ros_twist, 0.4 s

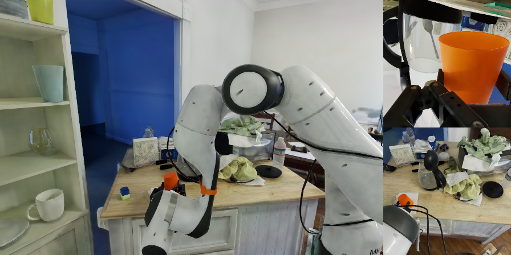R 597 -35 79, 54 -84 4, 83 52 -18, 66. Camera 93 556 512, 55 -80 -23, -82 -57 2

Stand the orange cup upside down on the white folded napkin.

twist: {linear: {x: 0.005, y: 0.000, z: -0.025}, angular: {x: 0.17, y: -0.26, z: 0.02}}
gripper: {position: 0.026}
